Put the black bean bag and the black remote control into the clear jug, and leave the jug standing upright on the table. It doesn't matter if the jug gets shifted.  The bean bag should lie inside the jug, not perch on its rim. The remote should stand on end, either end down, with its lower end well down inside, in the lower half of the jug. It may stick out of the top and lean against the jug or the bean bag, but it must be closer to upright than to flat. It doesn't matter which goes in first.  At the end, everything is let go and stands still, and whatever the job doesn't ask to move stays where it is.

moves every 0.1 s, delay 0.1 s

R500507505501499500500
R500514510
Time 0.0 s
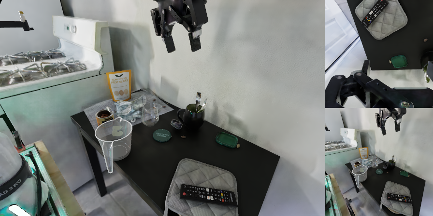C532 R515524349532594493448524582088e387458298

R499526519503498501500
R499535526504497501500
R500532525504497501500
R500534526505497501500
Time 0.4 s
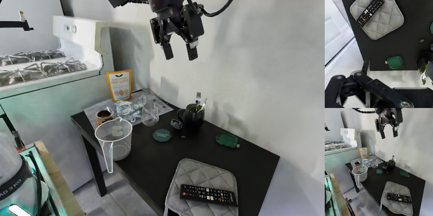C532 R515531353532595495446523581088e389458299

R500535527505497501500
R499538530506497501500
R499540531506497501500
R499542532506497501500
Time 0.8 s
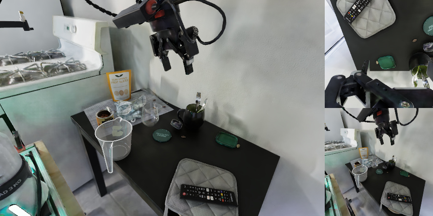C532 R514541360531595499443519580088e393457301

R499542532506497502500
R499542532506497502500
R500541532506497502500
R501541531506497501500
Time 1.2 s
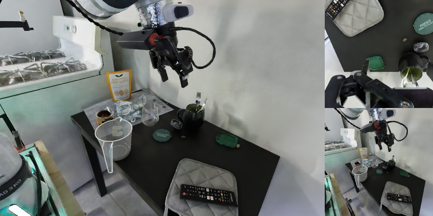C532 R513554369530595505439515578088e399455304

R501541531506497501500
R501542531505497501500
R502542531505497502500
R503542531505497502500
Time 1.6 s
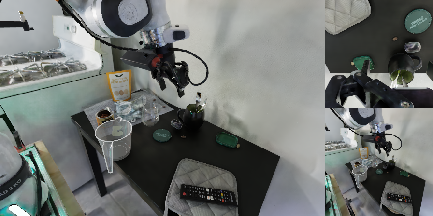C532 R513566378529595510436511576088e407455310

R504542531505497502500
R505542531505496501500
R507542530505496501500
R509542531504495501500
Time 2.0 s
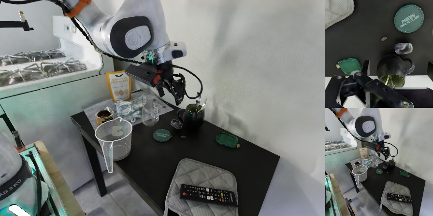C532 R512578387527595516434506575088e416456318

R511541531504495501500
R512529523502497500500
R514526523502497499500
R513523522502497499500
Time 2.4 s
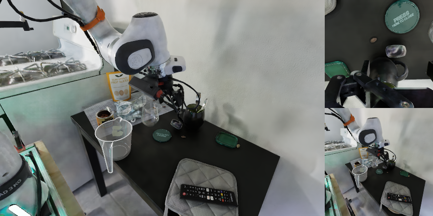C532 R512589393525595520432503573088e425458326

R512522522503497500500
R511520521502497500500
R511517518
R512514514
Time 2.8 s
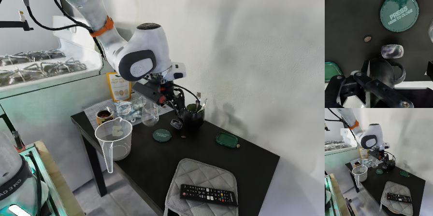C532 R513595398524595522431501572088e430461332

R511511512
R511509511502499499500
R510508510
R509508510
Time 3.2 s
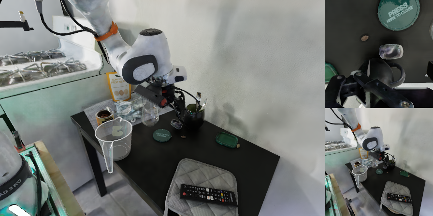C532 R514599401524595522430501572088e433463335

R509508509
R509506508
R509504506
R508501505
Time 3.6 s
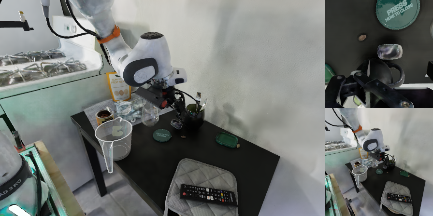C532 R515601403524594523430500572088e435464337

R507500504
R507499503
R506499503
R506500503
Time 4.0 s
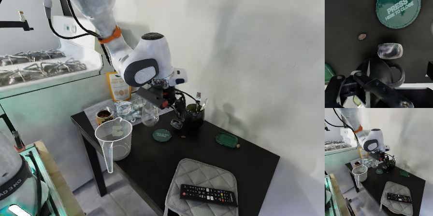C532 R516601403524594523430500572088e435465338

R504501502
R502501501
hold
hold
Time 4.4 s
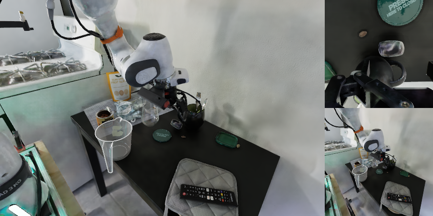C532 R517602404524594524430500571088e437465338

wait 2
R502508502
R504518504
R507528507
R509533508
R509532508
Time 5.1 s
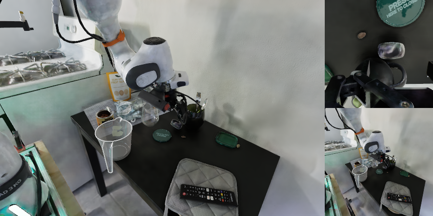C532 R518606405524594524430500571088e439467340

R509528508
R507519507
R507514506
R506511505
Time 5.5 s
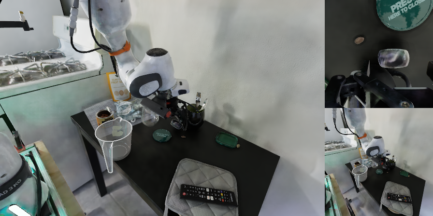C532 R519614406524594523430500571088e445472344

R505510504
R504510504
R503510503
R503510504
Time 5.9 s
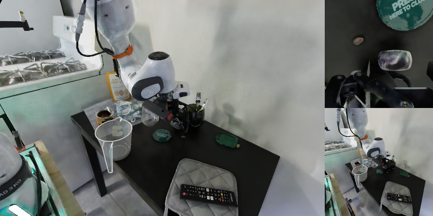C532 R520617407524594523430500571088e447474346

R503508503
R503505502
R502503502
hold
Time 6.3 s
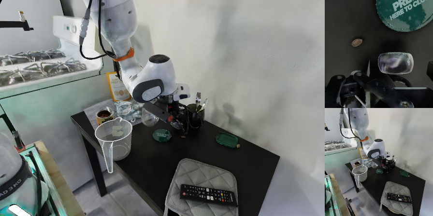C532 R521619408524594523430500571088e448476347

hold
hold
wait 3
R500500500500499500460
R500500500500499500460
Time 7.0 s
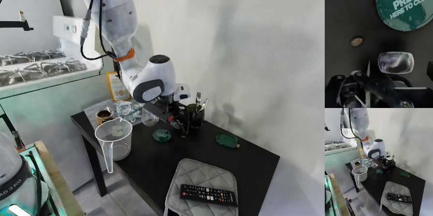C532 R521619408524594524430500571086e449476347

R500500500500499500460
R500500499500500500460
R500500499500500500460
R500500500500500500460
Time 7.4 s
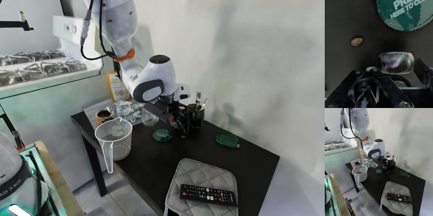C532 R521619408524594524429500571050e449476347

R499500500500500500460
R499500499500500501465
R498501498500500501474
R498503497499500501483
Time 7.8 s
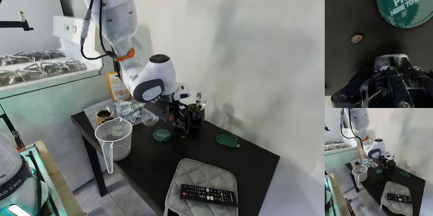C532 R522618409525594525429500571011e449476347

R497505496499500501494
R497505496
R498504496
R498503496
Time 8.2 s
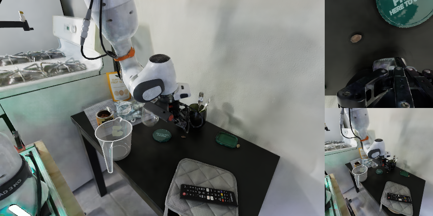C532 R522618409525594525429500571000e449476347

R498503496
R499502497
R499502497
R500501498
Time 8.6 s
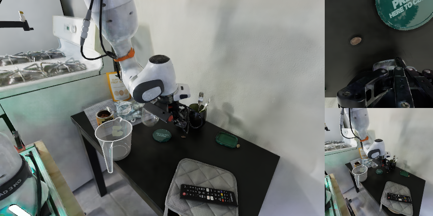C532 R521619409524594524429500571000e449476347

R499491497
R497481495
R492463492499499501500
R487447489
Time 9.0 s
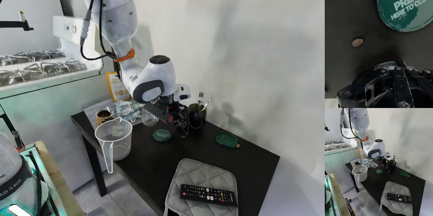C532 R521619408524594524430500571000e448475346

R481429485498499501500
R475418482
R475434485
R467437481497500501500
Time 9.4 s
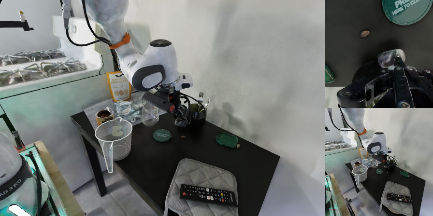C532 R520604404523595522428501570000e440468340

R460440477496500501500
R455447474494500502500
R452452473495501502500
R451458472495501502500
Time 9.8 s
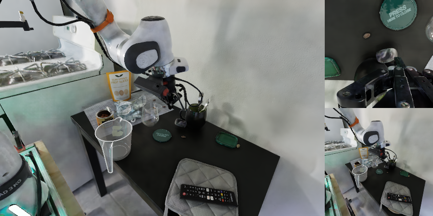C532 R512590399521596518427503569000e427460329

R450468471494501502500
R449475471494500501500
R448480472493500501500
R447485473493500501500
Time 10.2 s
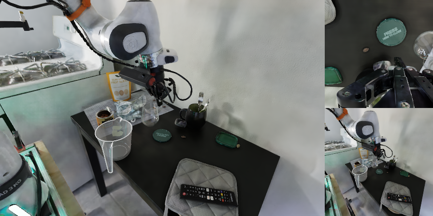C532 R500583391517598511426505568000e416456319

R448488473493500501500
R449490473493500501500
R449491472493500500500
R450492473493500500500
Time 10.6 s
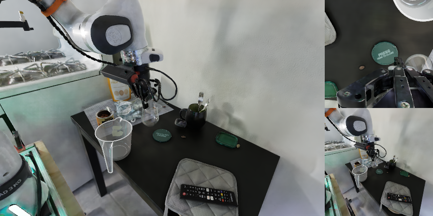C532 R486582383513599504425508566000e406455311

R451492473493500500500
R464492480495501499500
R468493481496501498500
R472494482496501498500
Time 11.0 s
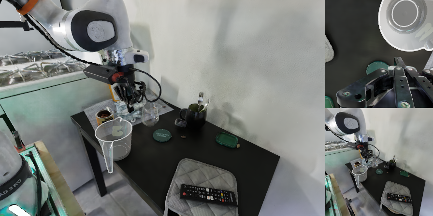C532 R474583377510599497424510564000e398455305

R472496483496501498500
R475496485497501498500
R479495488498501497500
R483495489498501497500
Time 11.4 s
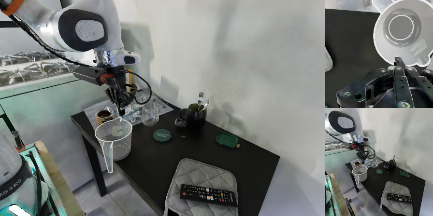C532 R467583372509599493423511563000e394456301

R485495491499501497500
R487496492499501497500
R488496493499501497500
R489496493499501497500
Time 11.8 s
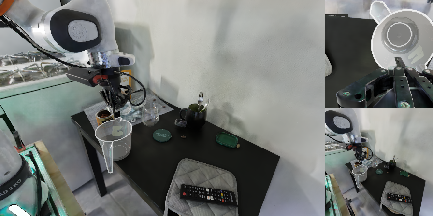C532 R463584370509599492423512563000e391457298

R489496494499502497500
R491495495500502497500
R493495497500502497500e492505484
R495494498500501497500
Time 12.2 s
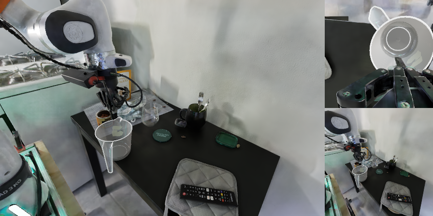C532 R461585368509599491423513562000e390458296

R496494499500501497500
R497494498
R498494498500502498500
R499495498
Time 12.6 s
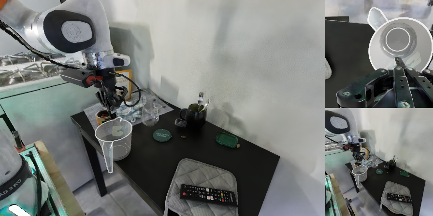C532 R460584368510599490423514563000e389458295

R499496499
R500498499
hold
hold
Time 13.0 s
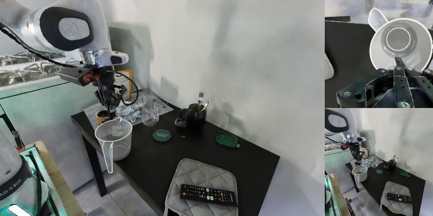C532 R460583368511599490424515564000e388459293

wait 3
R505502503502502500500
R510502505504504500500
R519503509507509501514
R527504513511512501508
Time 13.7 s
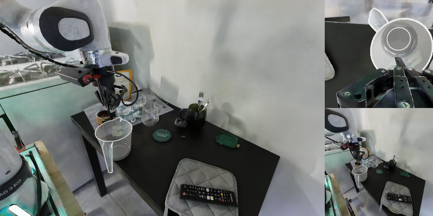C532 R461583368511599492426514565001e389459293

R535506517514516502511
R540507519516519503500
R544508521517521504513
R546508522517522504507
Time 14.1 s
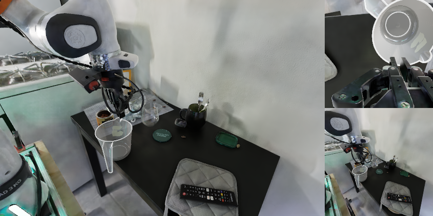C532 R469583371510599504436503577014e392458295

R547509522516522503513
R547509522516521503506
R547509522516520503511
R547509523516520503506
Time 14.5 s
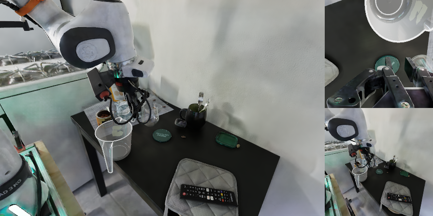C532 R480584376508598519455487588028e401456300

R548509522516520502510
R549510522516520501506
R549513522515519500509
R550516521514519500506
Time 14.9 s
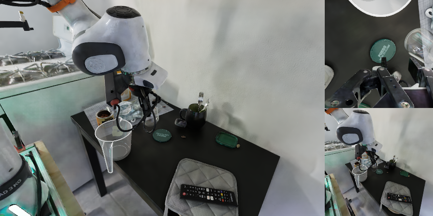C532 R490586382510593535475468592040e411455306

R550518520513519499508
R543516514508514498505
R546518515507515497500
R547522517508516498500
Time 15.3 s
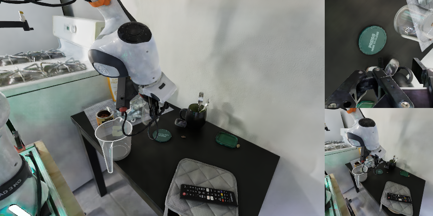C532 R499589388514587547493453588049e420456316

R548527520510518499500
R541526516507514499500
R538528514505512498505
R534528512504510498505
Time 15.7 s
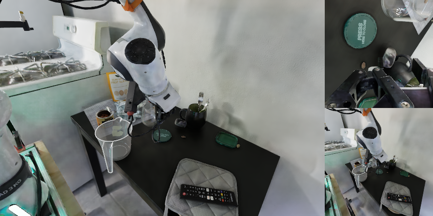C532 R508593394520582554507443582050e424459330

R531526511504509498500
R528524508503509498500
R523520504502507498500
R519518502501506498500
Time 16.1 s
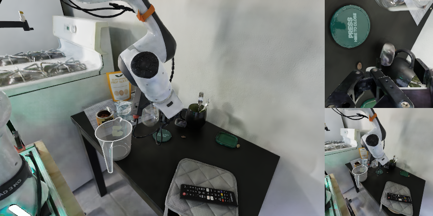C532 R514598399524578557514439578055e427463340

R516516501501505498500
R515516501501505498500
R514516501501504498500
R514516501500504499500
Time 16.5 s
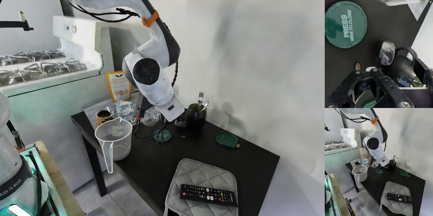C532 R516601400527577558517437575055e429465345

R513516501500504499500
R512515500500504499500
R510513499500503499500
R508511497499503498500
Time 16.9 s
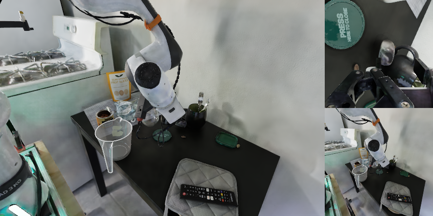C532 R518603402527576559519435574055e430467347

R508510496499502498500
R507509496499502498500
R507508496498502498500
R506508496
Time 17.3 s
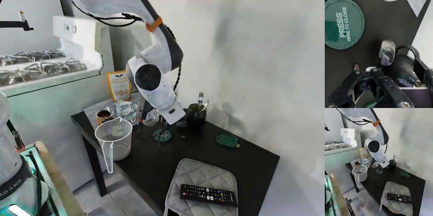C532 R519604402528575559519435573055e431467348

R504506497
R502504497
R501501498
hold
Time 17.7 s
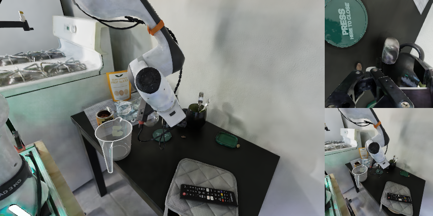C532 R520606401530576558519435574055e432469350

R500498499
R500498499
R499498500
R499498500
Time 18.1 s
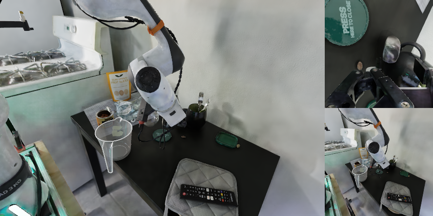C532 R520606401530576557519436574055e432469350

R499498500
R498498500
R498498500
R498498500
R498498500
R498498500
R498498500
R498498500
R498499500
R498500500
R498501499
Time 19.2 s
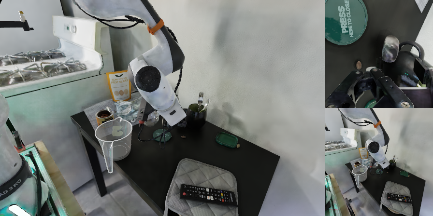C532 R521605401530576558519436574055e432469350

R498501499
R498501499
hold
hold
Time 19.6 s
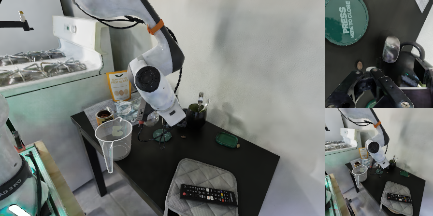C532 R520605401530576557520436574055e432469350

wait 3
R503507506
R505515512
R509524519500501500500
R513531523
R516535524
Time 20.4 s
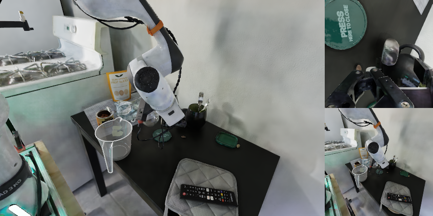C532 R520607403530576558521436574055e432470351

R515531519
R516529516
R516525515500501499500
R515522514
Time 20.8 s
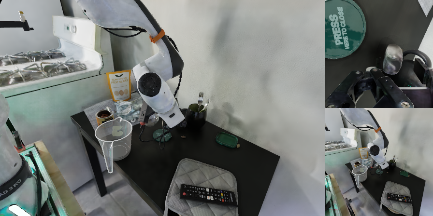C532 R521613407530576557521436574055e434474358

R514520513
R513519512
R512518511
R512518511
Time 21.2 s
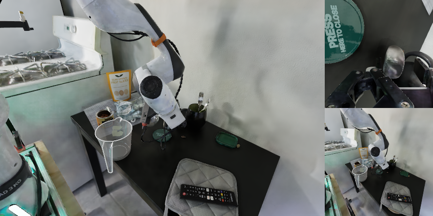C532 R523616410531576557521436574055e435478361

R511518511
R511517510
R510515508
R509512506
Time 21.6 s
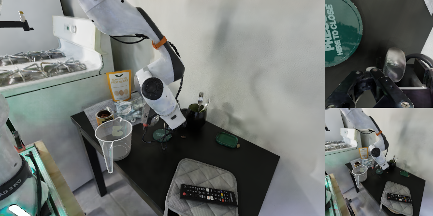C532 R523618412531576556521437574055e435480363

R509511505
R508510504
R507509503
R505507502
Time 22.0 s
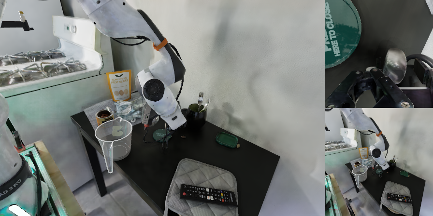C532 R525619412531576557521436574055e436481364

R503504501
hold
hold
R499497500
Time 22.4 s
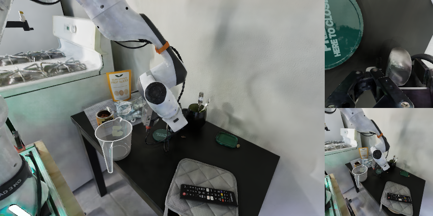C532 R526621413531576557521436574055e437483366

R499497500
R499498499
R499498499
R499498499
R499498499
R499498499
R499498499
R499498499
R499498499
R499498499
R498498499
R498499499
R498499499
R498500499
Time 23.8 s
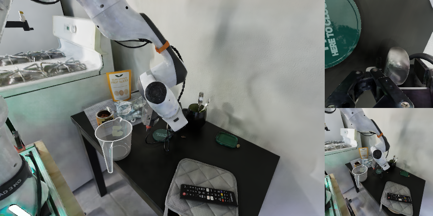C532 R526621413531576557521436574055e437483365

hold
hold
hold
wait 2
R500500501500499500460
